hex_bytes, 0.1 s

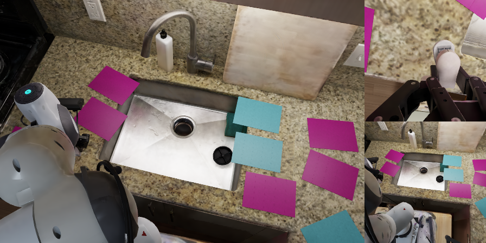R -358 929 379, 0 100 0, 100 0 0, 26. Camera 1023, 0 89 46, 100 0 0

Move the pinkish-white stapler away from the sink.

8277E87F78008078A5FEB
